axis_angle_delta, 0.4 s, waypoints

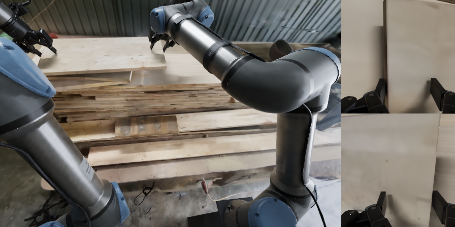R 750 -11 359, 10 35 -93, 16 -93 -33, 62. L 709 481 354, 18 -31 -93, 6 -94 33, 62. Camera 25 43 849, 55 -13 -82, -10 -99 9

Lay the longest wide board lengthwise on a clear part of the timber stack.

right position: -0.2 -2.3 0.5; rotation: 0.84 -0.26 0.47 0.8; gripper: 6.2
left position: 0.3 -3.6 0.4; rotation: -0.68 -0.45 -0.59 0.8; gripper: 6.2
